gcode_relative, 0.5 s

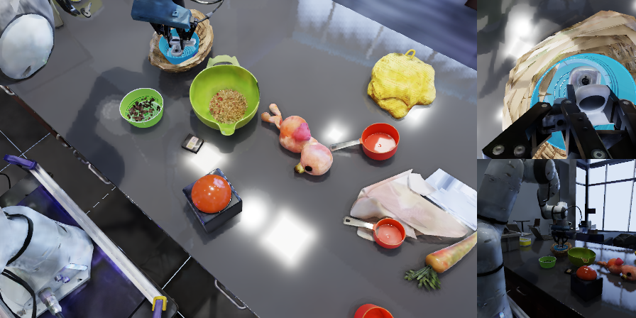R 594 157 87, -3 5 -100, -47 88 6, 32. Camera 172 -426 723, 34 29 -89, 63 -77 -1

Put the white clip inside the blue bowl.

G91 G1 X0.0 Y-0.4 Z-12.3 A0.0 B0.0 C0.0 S4.7
